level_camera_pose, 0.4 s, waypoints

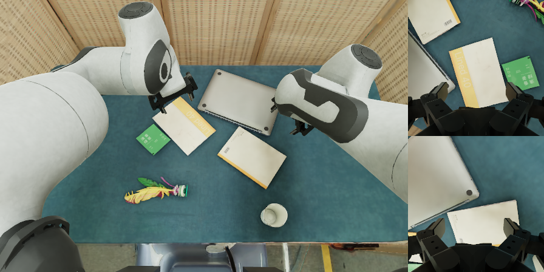R 260 693 331, -18 98 4, 63 15 -76, 85. L -77 658 371, 16 98 -8, -89 11 -45, 85. Camera 851, 1 93 37, 100 -1 0
R565673333482598504563515424085 L481665343516598492411511455085

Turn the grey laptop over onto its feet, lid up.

R567686346472596507581527448085 L496678365525596486403526502085
